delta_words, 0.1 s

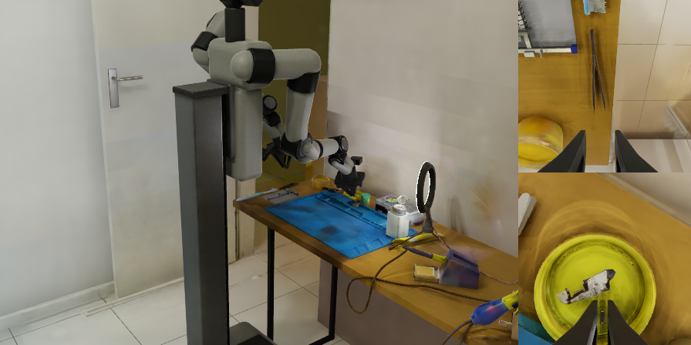R 352 819 2009, 25 89 39, 90 -6 -43, 6. L 101 745 2124, 20 97 15, -60 0 80, 18. Base. Camera 837, 0 34 94, 100 0 0

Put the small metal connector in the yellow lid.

R right 0 tipaway 0 open 7 L right 0 tipaway 0 open 1 B500500500
